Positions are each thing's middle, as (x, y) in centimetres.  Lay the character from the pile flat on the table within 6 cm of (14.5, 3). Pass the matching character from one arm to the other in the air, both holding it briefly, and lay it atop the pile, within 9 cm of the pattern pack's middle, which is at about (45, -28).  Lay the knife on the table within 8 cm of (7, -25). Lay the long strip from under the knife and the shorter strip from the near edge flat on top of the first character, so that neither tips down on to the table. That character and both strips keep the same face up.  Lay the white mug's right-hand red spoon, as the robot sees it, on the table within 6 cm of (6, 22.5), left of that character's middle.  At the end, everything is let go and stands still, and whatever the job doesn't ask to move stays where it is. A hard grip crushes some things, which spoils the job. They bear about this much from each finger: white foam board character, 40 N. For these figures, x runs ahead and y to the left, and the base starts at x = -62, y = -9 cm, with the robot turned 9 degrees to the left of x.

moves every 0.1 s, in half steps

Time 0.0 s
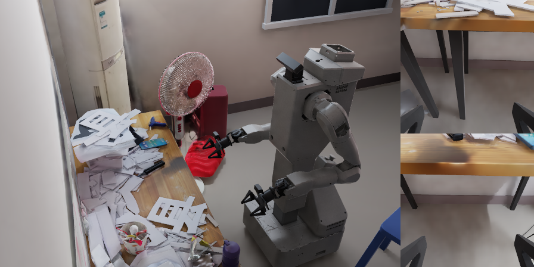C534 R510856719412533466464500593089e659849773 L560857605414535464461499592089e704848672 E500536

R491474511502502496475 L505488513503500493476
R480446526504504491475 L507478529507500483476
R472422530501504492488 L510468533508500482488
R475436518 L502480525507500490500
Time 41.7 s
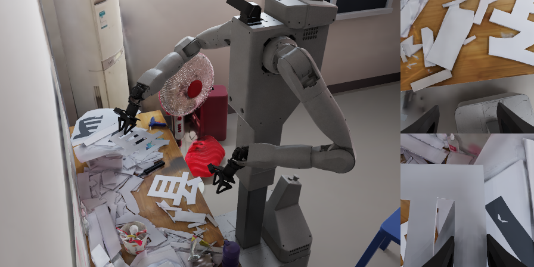C534 R402781662461577449420500560032e489715773 L521820602447584489479500598058e650748575 E500560

R445494548
R459496539
R460496537
R458496539498500499500
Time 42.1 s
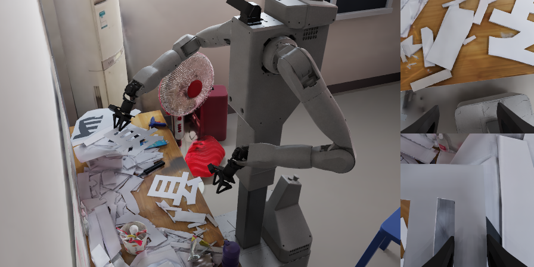C534 R394781671461577449420500561032e488713774 L521820602447584489479500598058e650748575 E500560

R443492548
R458496537
R461494536
R458496539498500499500
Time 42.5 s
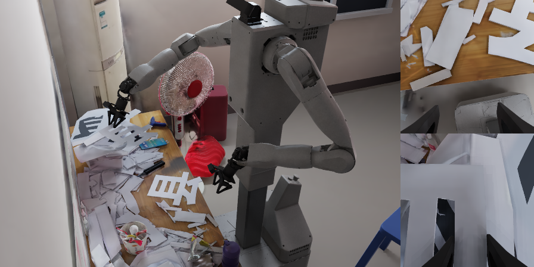C534 R385781679462577448421501561032e487711774 L521821602447584489479500598058e650748575 E500560

R443494548
R458496537
R461492531497500501500
R458494532
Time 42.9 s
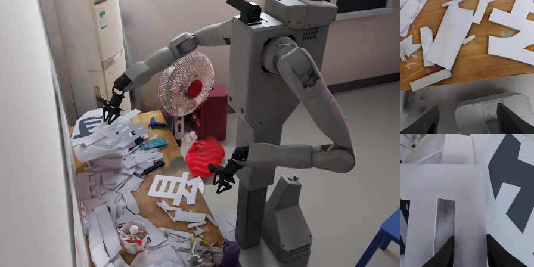C534 R377782687462576448420502560032e485710773 L521821602447584489479500598058e650748575 E500560

R441494547498502499500
R459496535
R462494529
R459498530
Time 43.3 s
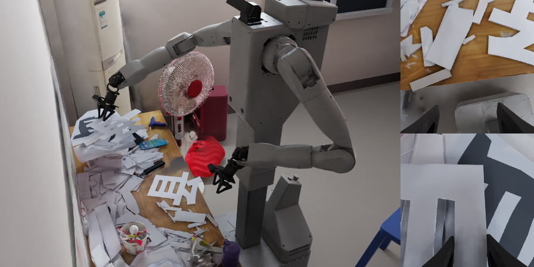C534 R368781695462576448421503561032e482710770 L521821602447584489479500598058e650748575 E500560

R449496537497500501500e486510472
R461494531e490508478
R478512517
R490532509
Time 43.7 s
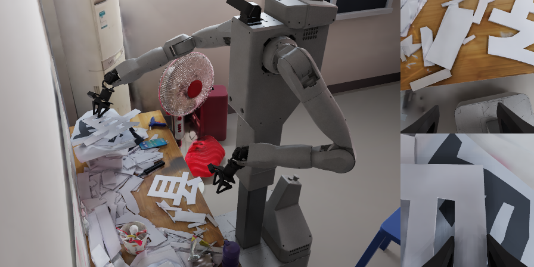C534 R361782702461576448422502562032e480711767 L521821602447584489479500598058e650748575 E500560

R494532500
R492522499
R493514501
R490506502
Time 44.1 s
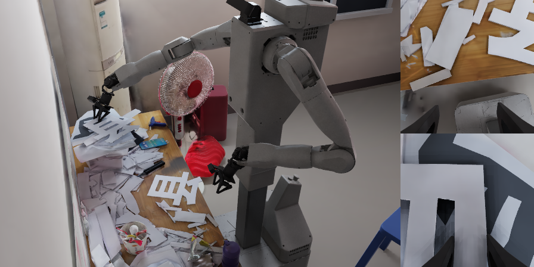C534 R360788703462576448421503562032e479713763 L521821602447584489479500598058e650748575 E500560

R493508501
R494510500
R494510498
R496508498
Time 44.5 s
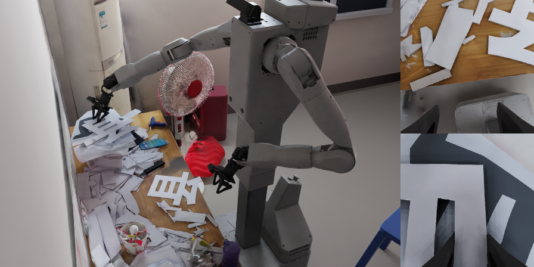C534 R358790704461576448421503562032e478714762 L521821602447584489479500598058e650748575 E500560

R497502497
R500498496
R500498496
hold
R502498496
R502498496
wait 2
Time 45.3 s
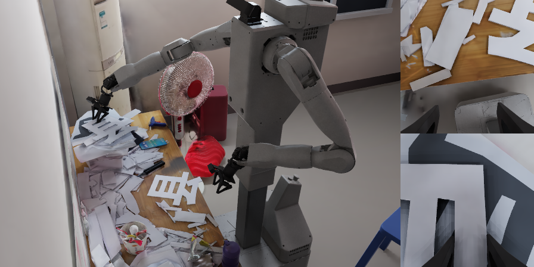C534 R358790704461576447421503562032e478714761 L521821602447584489479500598058e650748575 E500560

R500498500498500499521 L500498500500500500494
R501498498498500499521 L500498500500500500494
R500498500500500500513 L500496500500500500489
L500496500500500500489
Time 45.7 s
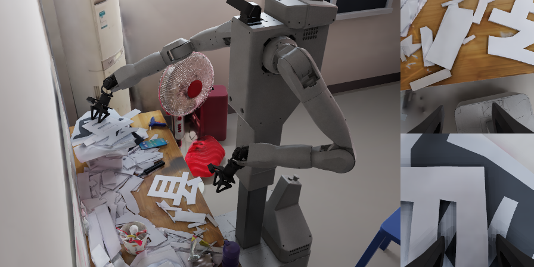C534 R358790704462575447421503561051e478714761 L521821602447584489479500598045e650748575 E500560

L500498500500500500489
L500498500500500500494
hold
hold
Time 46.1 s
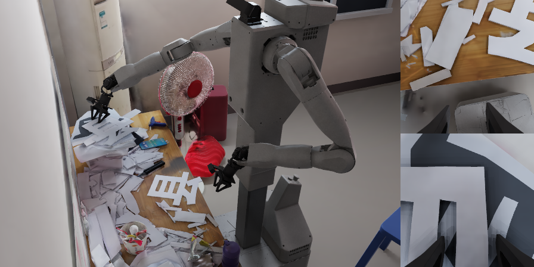C534 R358790704462575447421503561051e478714761 L521821602447584489479500598036e649749575 E500560

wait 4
R509470499 L477494488499494502500
R518442499 L451492477498490506500
R522430500 L438488476496488509500
R538454507 L436484471493488510500
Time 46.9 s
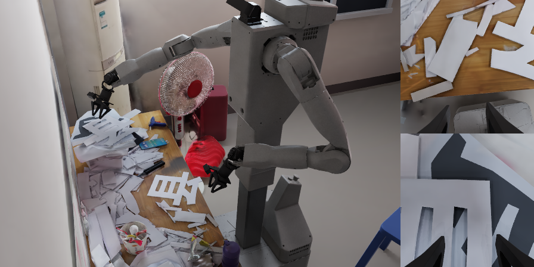C534 R361780702461575446421502561051e481710768 L514820599446582485474501597036e645752579 E500560

R562484502503502499500 L438486472494488508500e467526538
R583508498504500495500 L440488472495488507500e464528543
R588516498504498495500 L438488478496488509500
R585508495 L437486480496488509500
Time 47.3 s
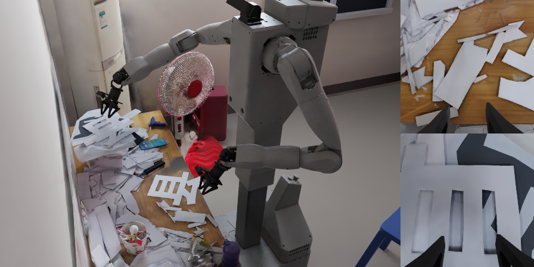C534 R375780700462576447421503561051e488707778 L502818594443579477466502594036e639758586 E500560

R580502497 L439488474496488509500
R575498502503500499500e540482543 L440486472496488509500e457522540
R576500500e539482541 L438486472494488508500e456522549
R584508496503498497500 L440488479497488507500
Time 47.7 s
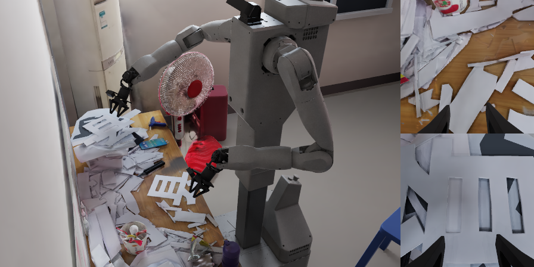C534 R388777699460575448421501562051e495703786 L491816587441574469458504591036e631762592 E500560

R588512496504498495500 L438488482499490508500
R583508498 L437486475496488509500
R580502497 L438484472494488508500e448516545
R580502495503498499500 L438484472494488508500e448516552
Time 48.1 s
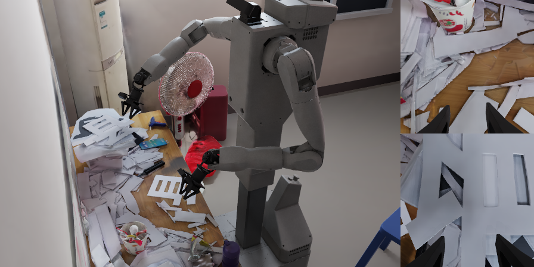C534 R404779698462577449421502561051e500697793 L480815581440570462451505587036e621765597 E500560

R578502496 L440486483498488510500
R578500494 L438488487499490508500
R578504494503498497500 L439486474494488508500
R581508493 L437484469494486508500e438508539
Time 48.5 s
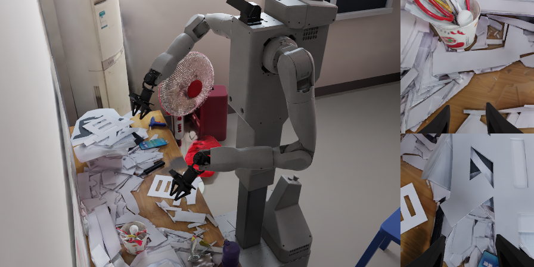C534 R419779696462578450421501561051e504691797 L469814578439566456444504583036e611768603 E500560

R577508492 L438482472494488508500e437506545
R573520487503500497500 L437486484498488510500
R568534488 L434486487498490510500
R567538481503500497500 L438486476497490507500
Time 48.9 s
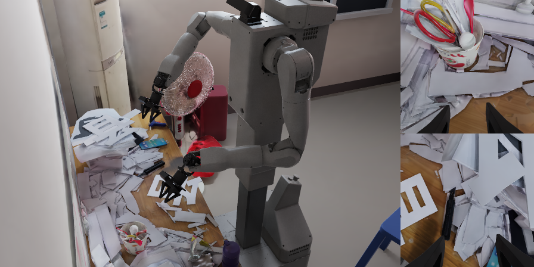C534 R431783694462579452421499562051e506690799 L458813574440562450437502578036e599769610 E500560

R554552475502502494500 L438482472494488508500e433496524
R538562473503504493500 L440482468494486508500e432494528
R528566470502506494500e512574477 L439486481496488509500
R516572477504506495500e514578473 L439486485495488511500
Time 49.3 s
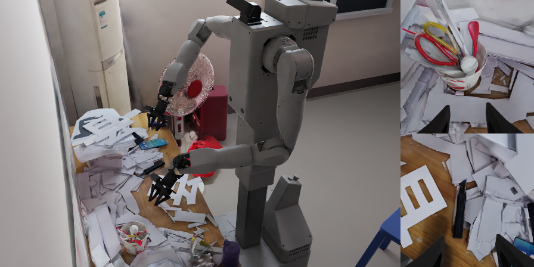C534 R438794689463581455423501564051e507700796 L447811567441556442430502572036e587768613 E500560

R516582478505506493500 L447488476493484510500
R512582477505504493500 L449490476493484510500
R507574473505504493500 L446496473497490507500
R500570474504506495500 L444500468498496504500
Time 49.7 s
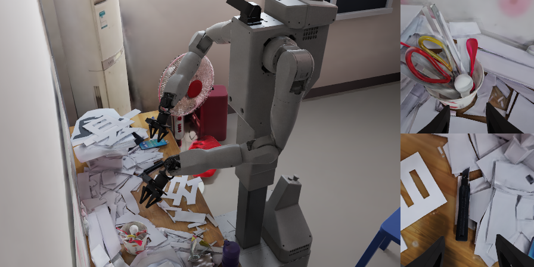C534 R440810685465584459425501567051e509714789 L438812564443551435425500566036e575766613 E500560

R496566472503506497500 L447500462498496504500
R498566473503504497500 L448504458
R500568474504504495500 L452510460
R498562475504504495500e512558455 L454510465
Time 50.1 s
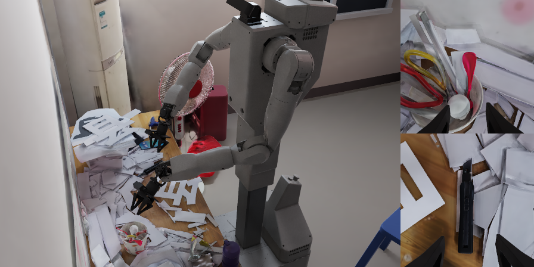C534 R439824681466587463428501569051e509725782 L429815556444550434424500565036e565764609 E500560

R497538481e511542468 L469502476
R503532484501502498500 L476504479
R503536493502502496500 L479508482
R500536494 L482514481
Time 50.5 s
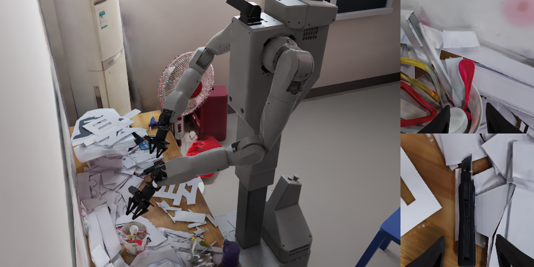C534 R438832679466587465429500571051e511731776 L425817552444550434424500565036e559762607 E500560

R504528486501502498500 L482504481e480488476
R499516487 L485500485e484490476
R498512488 L488496482
R498512495503502499500 L493500482
